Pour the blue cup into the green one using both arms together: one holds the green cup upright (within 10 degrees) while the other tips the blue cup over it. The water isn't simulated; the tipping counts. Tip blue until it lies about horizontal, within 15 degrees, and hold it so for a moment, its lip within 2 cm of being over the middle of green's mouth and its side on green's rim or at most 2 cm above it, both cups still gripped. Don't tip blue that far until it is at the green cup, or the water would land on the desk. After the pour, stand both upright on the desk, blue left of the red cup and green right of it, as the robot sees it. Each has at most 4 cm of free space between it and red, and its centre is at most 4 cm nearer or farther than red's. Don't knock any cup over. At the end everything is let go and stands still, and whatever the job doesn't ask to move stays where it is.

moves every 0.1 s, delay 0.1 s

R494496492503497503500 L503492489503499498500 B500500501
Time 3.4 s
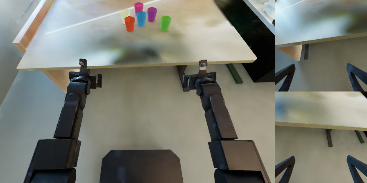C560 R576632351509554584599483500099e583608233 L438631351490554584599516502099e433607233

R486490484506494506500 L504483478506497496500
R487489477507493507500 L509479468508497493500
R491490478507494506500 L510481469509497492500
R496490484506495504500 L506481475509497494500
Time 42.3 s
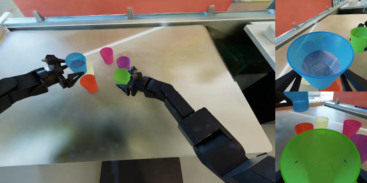C560 R478627339414525544545500589069e569603261 L434607343564530571568522430067e378557246

R485518499500502499500 L462524494495495494500
R479521498 L455531495494494494500
R484514496 L464526496495494498500
R487515500498500498500 L471532495494494497500
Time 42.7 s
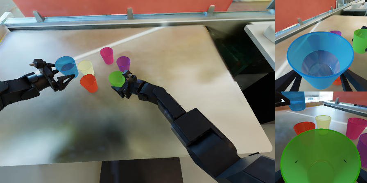C560 R472631339414524546547501588069e564604261 L422612342563528573572514432067e378558244

R487515506500502498500 L478537493495496494500
R481518505 L474547495494494494500
R485513500e492494514 L480537495494495497500
R490515503e495492516 L485536496495496499500
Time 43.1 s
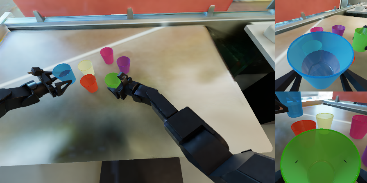C560 R466635340415524548549501587069e559603264 L415623340562526574576504435067e380562246

R493516505 L489533498498498499500
R496519507499501497500 L491537500497497498500
R492515503 L492531500497497498500
R493510500 L490519501498497500500
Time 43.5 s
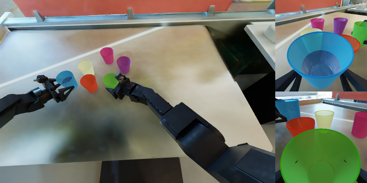C560 R463639342416524548550501587069e556600268 L414634339562526574576500436067e384567250

R496509502 L491515501
R498508504e499493513 L494515500
R496508503e499492514 L497517500
R497507501501498497500 L498515499
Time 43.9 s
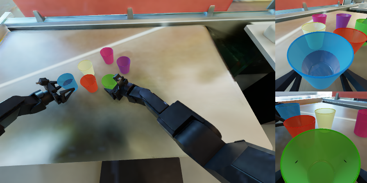C560 R461641342416525548550501587069e554599271 L412639339561526575577500437067e387569253

R501508502 L496513499
R499507501 L495511500
R497506502 L496512500
R497504503 L497512500
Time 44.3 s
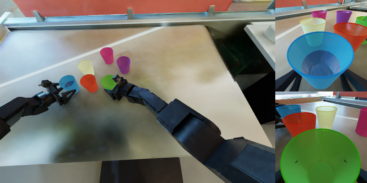C560 R460643343416526548550501587069e553598273 L412643339561526575577500437067e389571255

R498504502 L496509499
R500504502 L496506499
R500504501e501496506 L496505499
R501503501 L497505499
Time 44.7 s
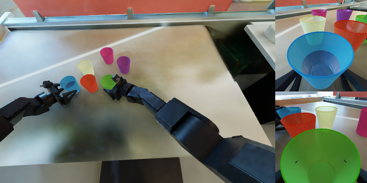C560 R459643343416525548550501587069e552597274 L412644340561526575577500437067e390572256

R502504500 L497505499
R505504502 L498505498
R505504502 L499504498
R503502502 L499504498
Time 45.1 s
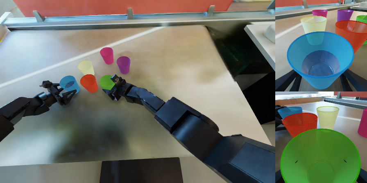C560 R459643343416526547549501587069e551596275 L412644340561526575578499437067e390572257

R502502501 L499504497
R502502500 L499504498
R502502500 L499504498
R502502501 L499503498
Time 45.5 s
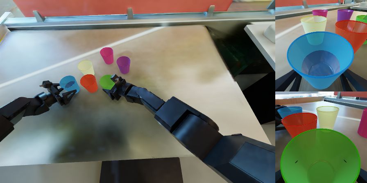C560 R459643343416526547549500587069e551596275 L412644340561526575578499437067e390572257

R502502501 L499503498
R502502501 L499504497
R502502500 L499503498
R502501500 L499504498
R502501500 L500504498
R502501500 L499503498
L499503497
L499503497
L499503498
R500501499500500500514 L499502498500500501516
R500501499499500500514 L499503497499500501516
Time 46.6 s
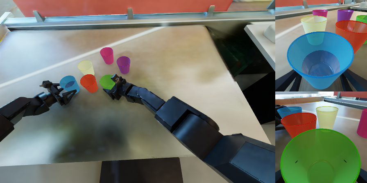C560 R459643343416526547549500587070e552596275 L411644340561526575578500437069e390572257

R500501499499500500510 L500501498500500500512
R497499499 L500498500
R497498499 L501498500
R497498499 L501498501
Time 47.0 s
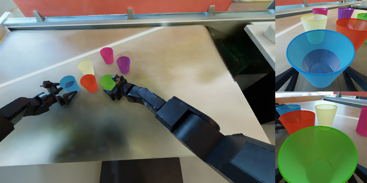C560 R460644344416527548549499587081e553596275 L411645340560527575578500437081e390572256

R497497500
R508491493 L491492490
R520484487 L483485480
R537475479 L471477466
R547472477 L463471459
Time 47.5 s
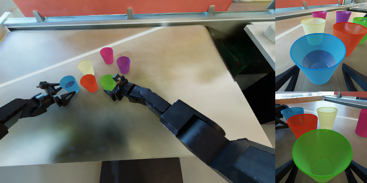C560 R464641340416528547549501587081e559599270 L409641336561526575578499437081e387569252

R542458478503500502500 L468462461
R535449480504500503500 L475457466
R518461489504500503500 L489472480
R506482496503500502500 L499489492
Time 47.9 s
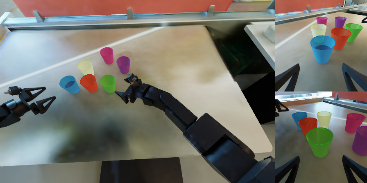C560 R480628332416527548549500587081e575603258 L395628322559527576579500438081e376557239

R500498498 L506500499
L506502499
L505502498
L504502499
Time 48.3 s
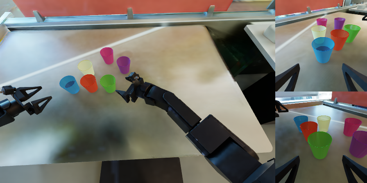C560 R481625332416526548549499587081e577603257 L395626321560527576578501438081e374554237

L504503498
L502502499
L502501499
hold
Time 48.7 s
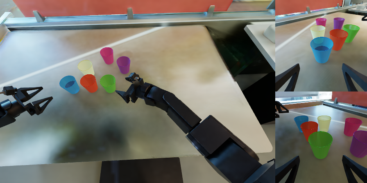C560 R481626332416526548549500587081e577604256 L396626321560527575578500438081e374554237

hold
hold
hold
hold
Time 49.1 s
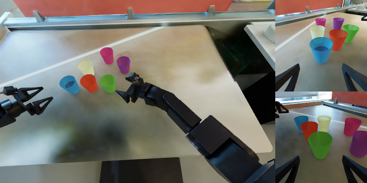C560 R481625332416526548549500587081e577604256 L396626321560527575578500437081e374554237

hold
hold
hold
hold
